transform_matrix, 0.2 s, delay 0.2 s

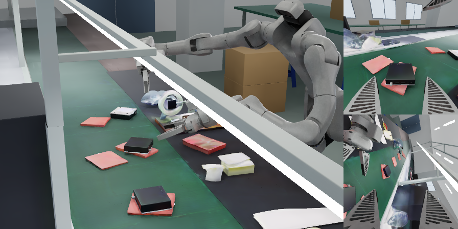R 579 -210 315, 32 91 -26, 30 16 94, 119. L 520 -122 96, 78 -48 -41, -52 -85 0, 119. Camera 1116 1653 832, -32 -89 -33, -94 34 0
right matrix: -0.901 0.295 0.318 0.579 0.375 0.162 0.913 -0.210 0.218 0.942 -0.257 0.315; gripper: 0.119
left matrix: 0.347 -0.521 0.780 0.520 -0.209 -0.854 -0.477 -0.122 0.914 0.002 -0.405 0.096; gripper: 0.119

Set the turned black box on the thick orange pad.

right matrix: -0.901 0.296 0.317 0.579 0.375 0.162 0.913 -0.210 0.219 0.941 -0.257 0.315; gripper: 0.120
left matrix: 0.354 -0.517 0.779 0.519 -0.213 -0.856 -0.471 -0.120 0.911 0.000 -0.413 0.093; gripper: 0.120
